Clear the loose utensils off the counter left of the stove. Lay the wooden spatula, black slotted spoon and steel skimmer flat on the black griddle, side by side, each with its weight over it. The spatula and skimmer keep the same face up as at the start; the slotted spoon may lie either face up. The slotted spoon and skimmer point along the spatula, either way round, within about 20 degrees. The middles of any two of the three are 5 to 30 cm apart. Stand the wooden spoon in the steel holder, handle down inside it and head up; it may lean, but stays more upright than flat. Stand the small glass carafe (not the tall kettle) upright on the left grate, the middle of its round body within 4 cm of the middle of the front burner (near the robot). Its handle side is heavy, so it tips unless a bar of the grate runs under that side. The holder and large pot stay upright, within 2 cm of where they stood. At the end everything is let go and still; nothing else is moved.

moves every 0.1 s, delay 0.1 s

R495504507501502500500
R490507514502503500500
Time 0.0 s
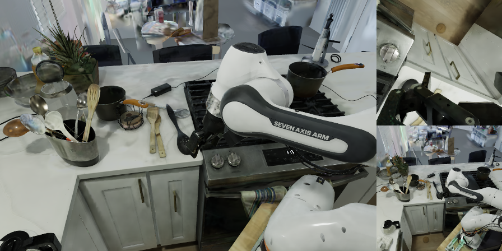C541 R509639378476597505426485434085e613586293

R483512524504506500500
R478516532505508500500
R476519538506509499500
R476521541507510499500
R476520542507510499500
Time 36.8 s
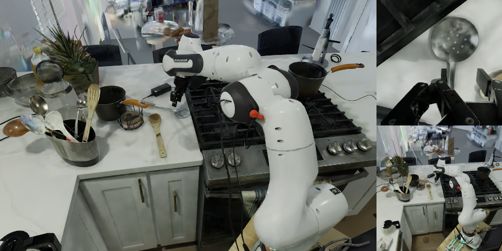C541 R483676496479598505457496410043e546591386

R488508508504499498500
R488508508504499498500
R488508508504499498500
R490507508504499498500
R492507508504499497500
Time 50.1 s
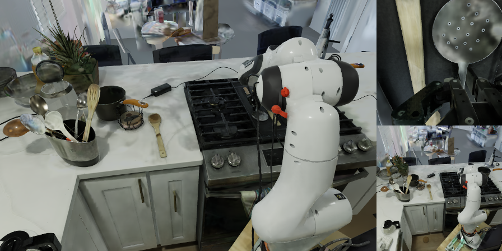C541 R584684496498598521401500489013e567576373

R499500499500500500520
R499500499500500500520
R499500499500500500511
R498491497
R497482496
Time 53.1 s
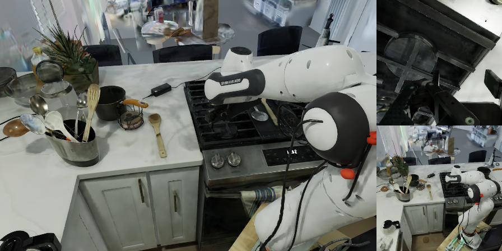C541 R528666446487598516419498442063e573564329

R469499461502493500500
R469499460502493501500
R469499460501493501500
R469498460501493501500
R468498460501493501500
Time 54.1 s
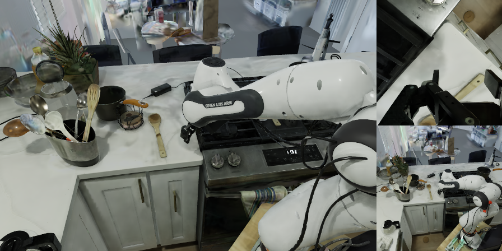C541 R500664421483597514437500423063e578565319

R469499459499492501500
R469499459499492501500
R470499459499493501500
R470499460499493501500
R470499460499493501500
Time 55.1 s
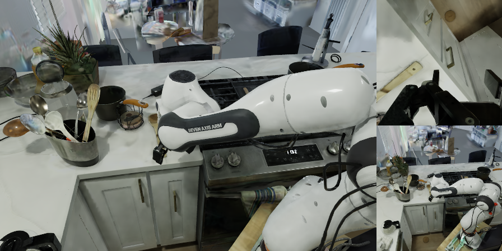C541 R475663395479597511458501409063e579566317

R464499465498493500500
R464500466498493500500
R464500466498493500500
R464500466498493500500
R463499466498493500500
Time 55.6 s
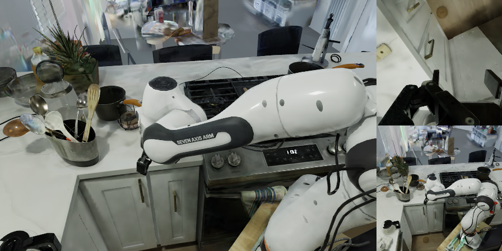C541 R463662382478597509469501405063e576565319

R463499466498493500500
R462500466498493500500
R462500466498492500500
R462500466498492500500
R462500467498493500500
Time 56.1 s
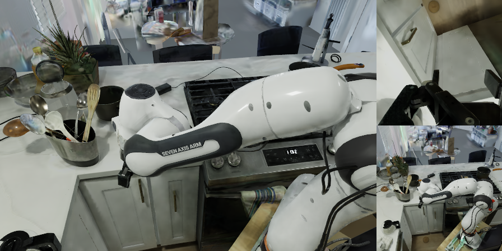C541 R449661369476597506481501402063e571565322

R463500467498493499500
R463500468498493499500
R463500468499492499500
R463500469499492499500
R464500469500492498500
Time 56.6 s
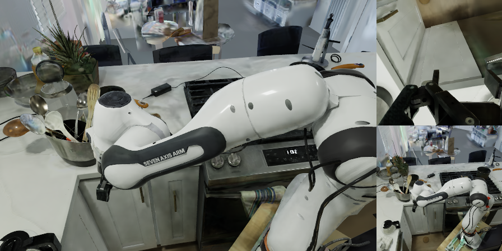C541 R436660357475597501493499400063e563565326

R464500469500492498500
R464500469500493498500
R464500469500493498500
R464500469500493498500
R463500469500492498500
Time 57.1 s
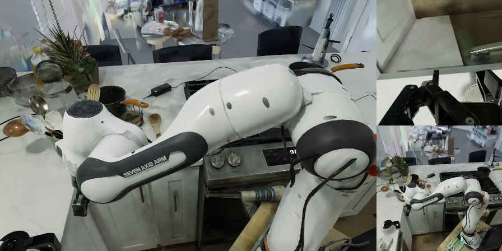C541 R423659344474597498505499400063e554566330

R463501469500492498500
R463501469500492498500
R465501471500493498500
R472502478500495498500
R476502482501496498500
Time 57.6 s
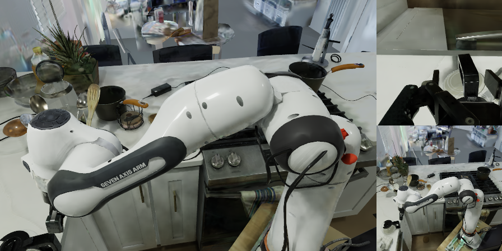C541 R411658332475597495517499402063e544569334

R480502485501497498500
R482501486
R485501487501498498500
R488501489
R490501491
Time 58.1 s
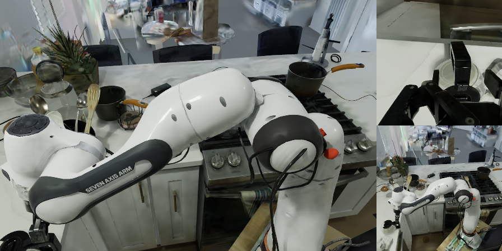C541 R404658327475597493523499403063e537572336

R491502492501499499500
R492502493
R492502493
R493502493501499498500
R495502495
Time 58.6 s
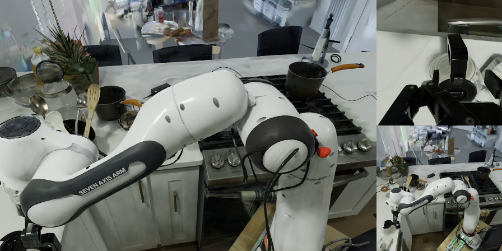C541 R401657324475597492525499403063e535573337

R497503497
R499503499
R500503499
R501502499
R501502499
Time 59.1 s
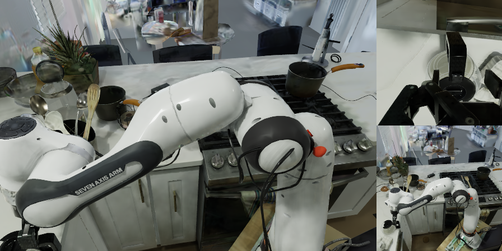C541 R400658324476597492526498403063e533574337

R500502499
hold
hold
hold
hold
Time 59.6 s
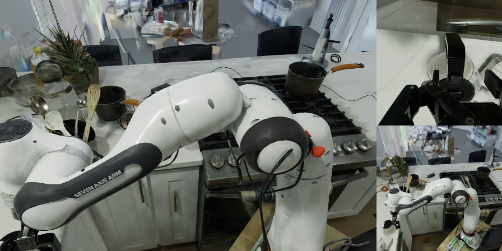C541 R400658323477597493526499403063e532574337

hold
hold
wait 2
R499508499501501501490
R497516499501501501490
R495524498500501501492
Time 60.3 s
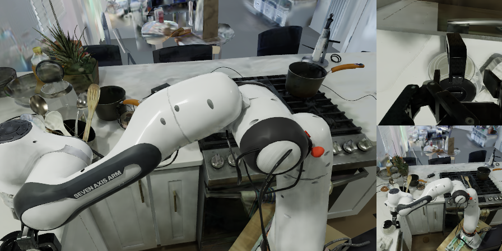C541 R400658323477597493525499403061e532575337

R493527498
R492525498
R493521499
R494515499
R495512499501500503500
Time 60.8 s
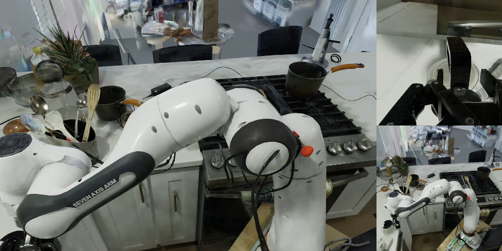C541 R398666323479598494524499403053e529577338

R496510499501500503500
R496510498500500503500
R496511498500500503500
R496509499500501503500
R497507500500501503500
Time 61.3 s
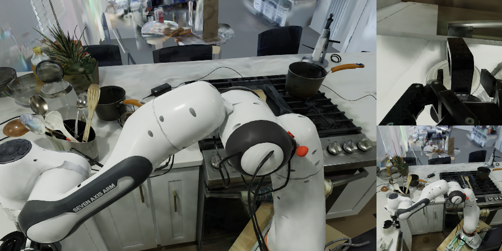C541 R397670322479598494524500403053e527578338

R497504500500500503500
R498502500500500503500
R498501500500500503500
R498501499500500503500
R499502500
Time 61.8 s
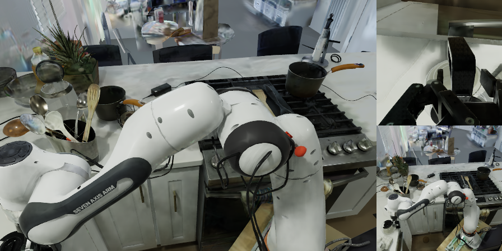C541 R397671322479598494524500403053e526578339

R501502500500500502460
R502500500500500501460
R502499501500500501460
R502498501500500500460
R503498501500500500469
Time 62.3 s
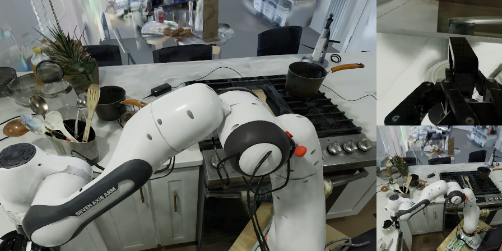C541 R396672322476597494524500403030e526578339

R503499501500500500472
R502499501500500500472
R502499501500500500472
hold
hold
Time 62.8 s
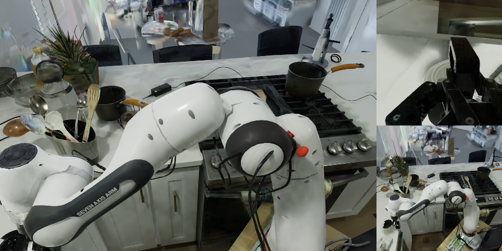C541 R397672322476597495524500403029e527578338

hold
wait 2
R501490501
R502480502
R508469505499501500490
R515460508499502499490
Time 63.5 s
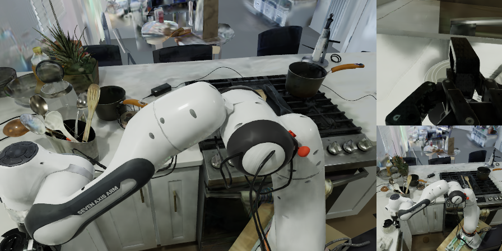C541 R397671323476597495523501403029e527578338

R525462514500505499490
R533467519500506498490
R540479522500508498490
R544487525500510498490
R546492526500511498490
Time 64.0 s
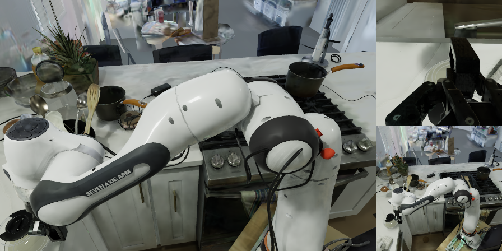C541 R404659330475597497515500401029e538572336

R545493526500512499490
R544493525500513500490
R542492525500513500490
R540491525500513501490
R539491525500513502490
